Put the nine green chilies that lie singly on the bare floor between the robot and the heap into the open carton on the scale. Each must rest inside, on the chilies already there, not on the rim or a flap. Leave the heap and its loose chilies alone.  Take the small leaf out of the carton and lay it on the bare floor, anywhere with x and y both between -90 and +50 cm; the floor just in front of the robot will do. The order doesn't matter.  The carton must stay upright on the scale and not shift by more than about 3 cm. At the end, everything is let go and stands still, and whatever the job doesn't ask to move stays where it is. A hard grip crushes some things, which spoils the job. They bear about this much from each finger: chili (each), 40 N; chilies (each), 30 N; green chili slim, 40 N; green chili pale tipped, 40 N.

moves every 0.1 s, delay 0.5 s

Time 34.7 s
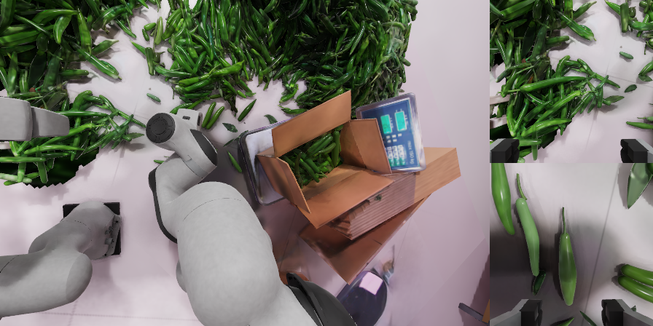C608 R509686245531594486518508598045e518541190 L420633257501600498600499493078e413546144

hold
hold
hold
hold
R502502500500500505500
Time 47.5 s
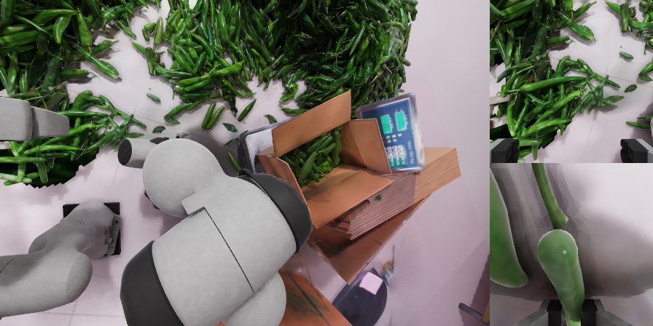C608 R503705230558580485521503598013e511554217 L420633257501600498600499493078e413546144

R489466508500501500500
R501464512499503501500
R509462515498504503500
R517460517499504503500
R520459518499503503500
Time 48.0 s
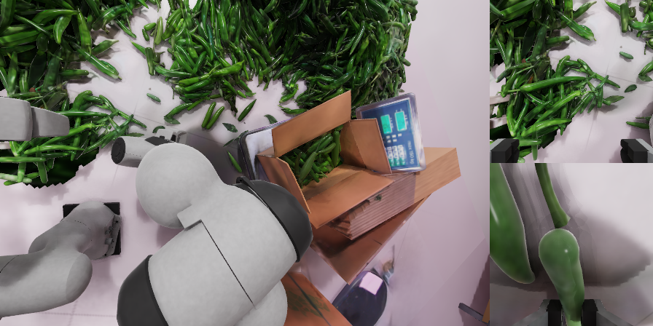C608 R499701232558580485521503598013e511552213 L420633257501600498600499493078e413546144

R520463516499502502500
R517468515499502502500
R509483507
R503495501
R500502498
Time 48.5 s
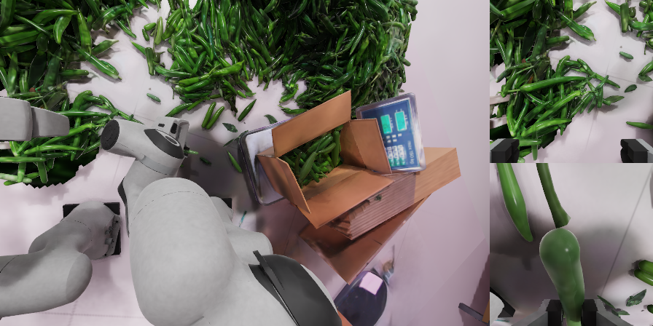C608 R501682239554582482526504596013e513543193 L420633257501600498600499493078e413546144

hold
hold
hold
hold
R508486508500501501500
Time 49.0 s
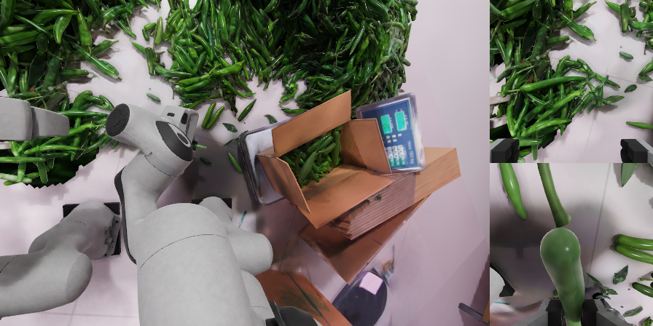C608 R507671244552583480528506596013e514540181 L420633257501600498600499493078e413546144

R516471515
R525453523500502502500
R526448523499502503500
R527448523499502503500
R529448523499502503500
R530449521
R531449520499502503500
R535450518500502503500
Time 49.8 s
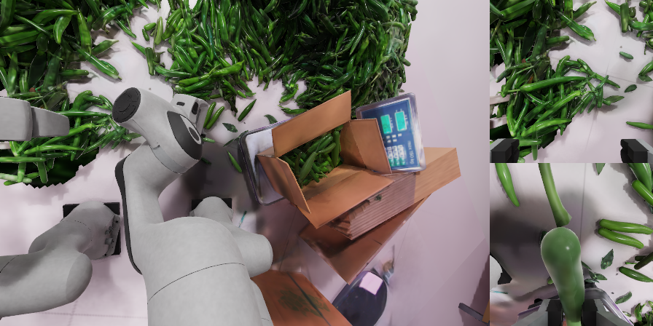C608 R514659251550584479530506595013e515540173 L420633257501600498600499493078e413546144

R538451516500502503500
R541459508499503503500
R541465503499503503500
R544476495500503504500
R546481488500504504500
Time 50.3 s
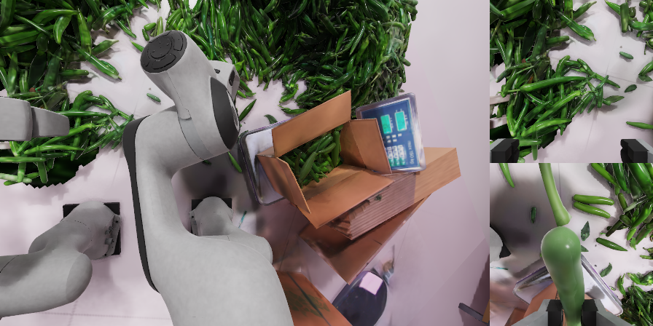C608 R530633262545586477533507594013e517540165 L420633257501600498600499493078e413546144

R552491478500504504500
R555496475500504504500
R556503471500505504500
R554505470500505504500
R553509469501504504500
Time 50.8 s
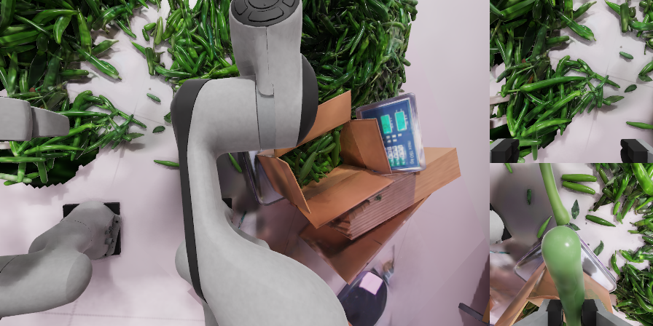C608 R552615265538589475539509592013e519540162 L420633257501600498600499493078e413546144

R552511468501504504500
R551516467501504504500
R551518469501504504500
R547523472501503503500
R543525473500503503500
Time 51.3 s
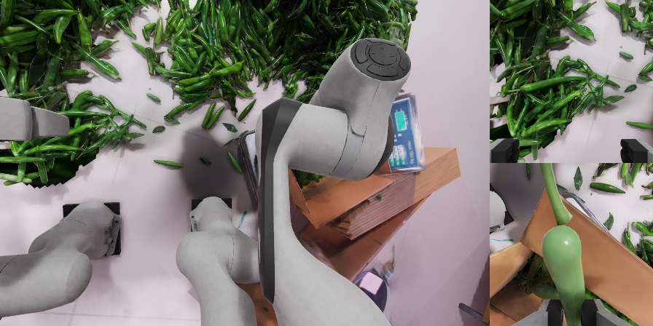C608 R581615250529591471547513587013e521540158 L420633257501600498600499493078e413546144

R532528480500503502500
R526529484501502502500
R514529492
R507528495
R500521500
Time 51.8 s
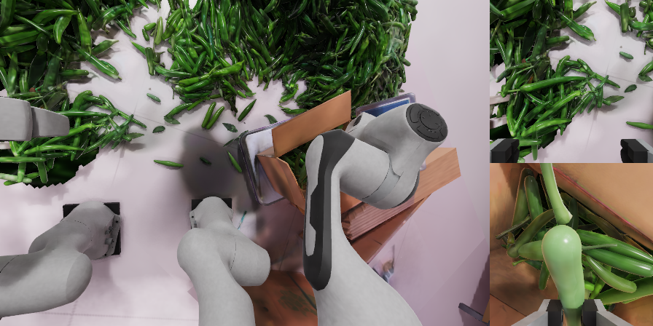C608 R607624233520593470553515583013e524540159 L420633257501600498600499493078e413546144

R500516501
R500507501
hold
hold
hold
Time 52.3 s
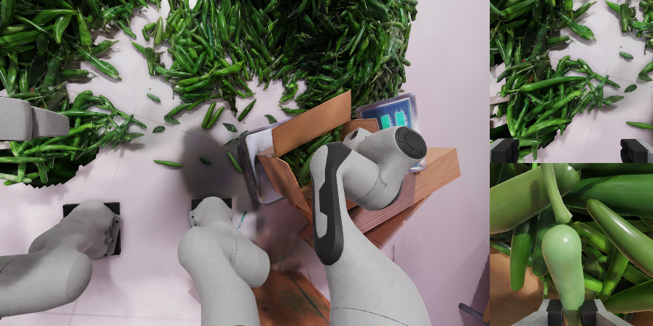C608 R616639227517594470555516582013e529540165 L420633257501600498600499493078e413546144

R500499500500500500520
R500499500500500500520
R500499500500500500512
hold
hold
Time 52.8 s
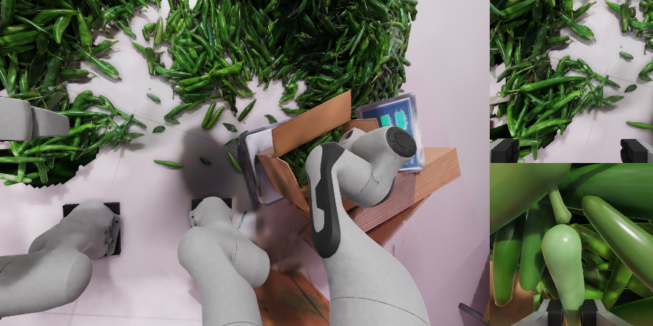C608 R616642227517594470555516582013e530539167 L420633257501600498600499493078e413546144

hold
hold
hold
R498487502
R497473505
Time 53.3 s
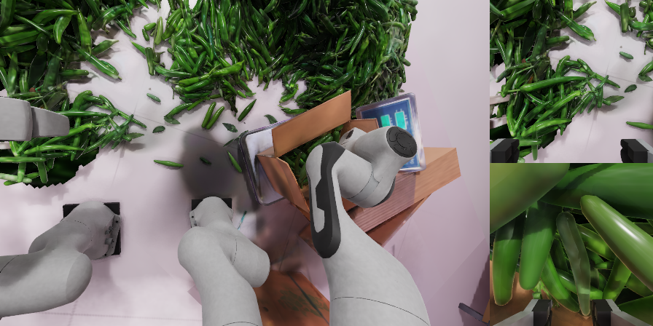C608 R616641227517594470555516582031e530540167 L420633257501600498600499493078e413546144

R486463512
R477465517
R462470524500498500500
R454470527501497500500
R445473528501497500500
R443478527501498500500
R441485526501497500507
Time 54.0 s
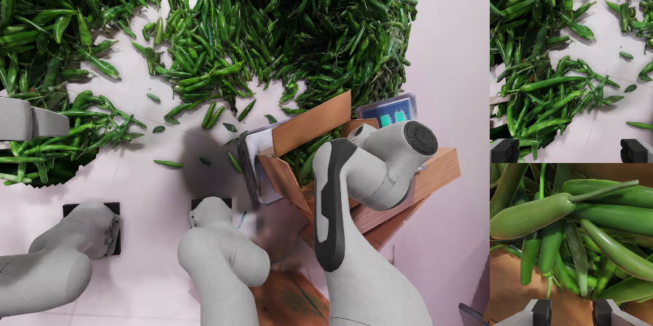C608 R613631230518594471555515582031e527540162 L420633257501600498600499493078e413546144

R439488525501497500507
R437494522501497500505
R437498521501497500500
R438508515501497500500
R440513510
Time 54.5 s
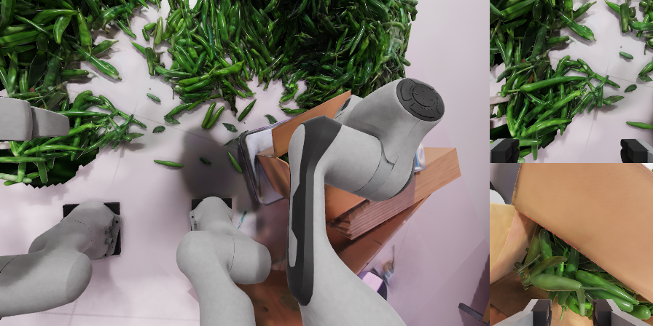C608 R587617245520594473550514585032e522541155 L420633257501600498600499493078e413546144

R442525502500498500500
R444532498
R447541491500499500500
R449543488500499501500
R451545485500498501500
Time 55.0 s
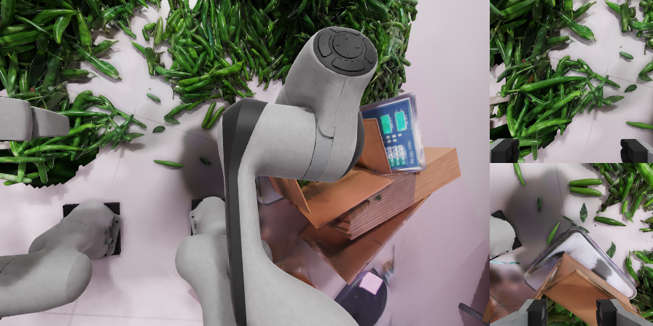C608 R555616255522594476545512588037e520541153 L420633257501600498600499493078e413546144

R453546484
R455547483501499500500
R455547482501499501500
R455548480501498501500
R456549479501498500500
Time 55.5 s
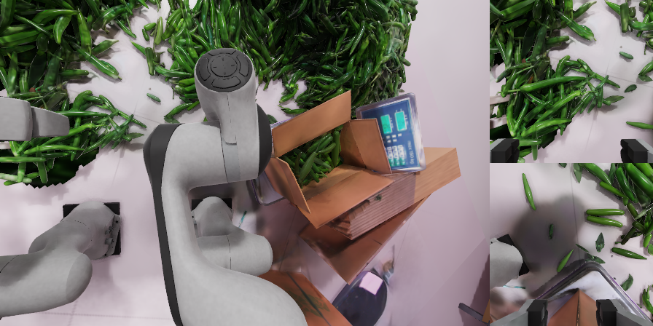C608 R527634252523594476542513590037e519541153 L420633257501600498600499493078e413546144

R457549479502497500500
R458548479502497500500
R463545480503497500500
R466543482504497500500
R473537485504497500500
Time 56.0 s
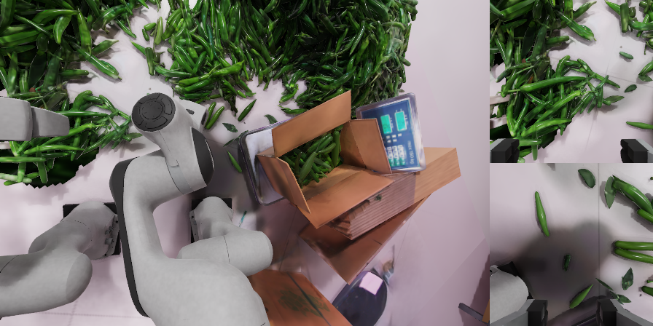C608 R504657242524594477538512592037e518540159 L420633257501600498600499493078e413546144

R477533487503497499500
R483525491503497499500
R485521493503498500500
R493511497
R497504499
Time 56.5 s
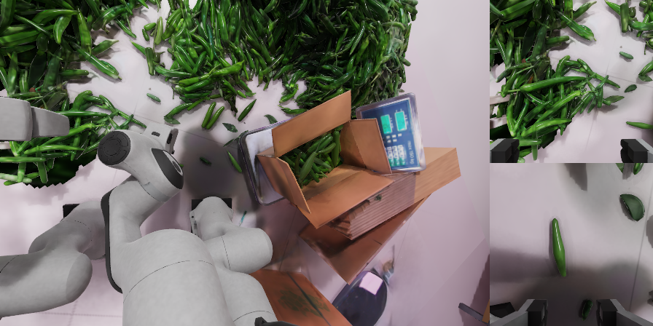C608 R484680232526595484532507594037e513540177 L420633257501600498600499493078e413546144

hold
hold
hold
hold
R499507499498499494500
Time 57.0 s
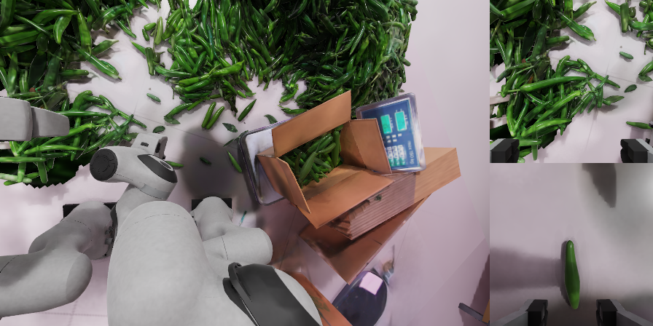C608 R478690228527595488529503596037e509543192 L420633257501600498600499493078e413546144

R498514499497498489500
R497522500496499487500
R500524502495500488500
R508525500497500492500
R508525499499500497500
R509521496
R508516497
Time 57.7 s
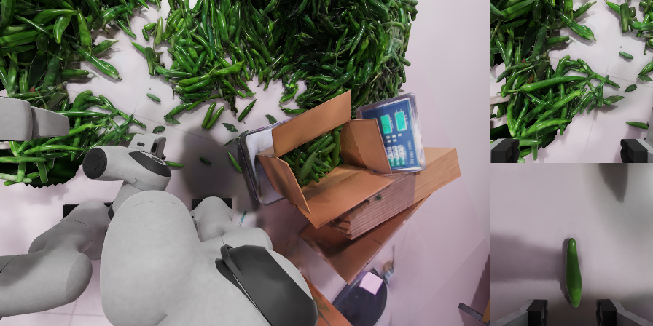C608 R477693227537592486528504596037e508545198 L420633257501600498600499493078e413546144

R503508500501500501478
R501503500501500500478
R500501500501500500490
hold
hold
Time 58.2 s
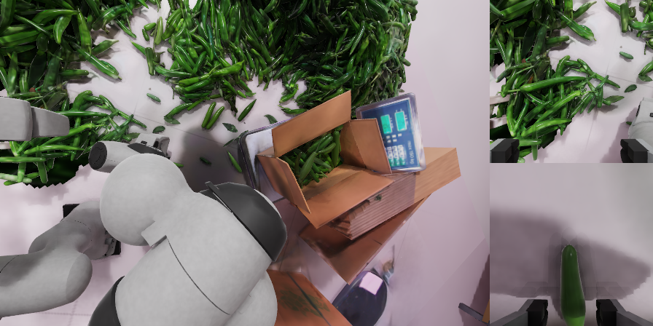C608 R481704226545587482528505596037e504553213 L420633257501600498600499493078e413546144

hold
R493492501
R487483502
R491474504
R501474505499501500500
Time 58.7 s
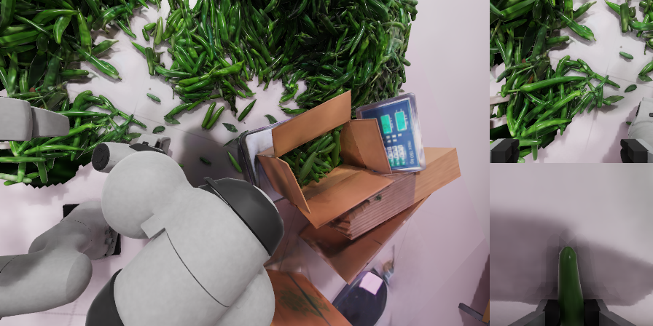C608 R481706226545588483528505596016e503554214 L420633257501600498600499493078e413546144

R517479506497504501500
R525483507497505501500
R531479509497506501500
R533475510498507502500
R532466512498507502500
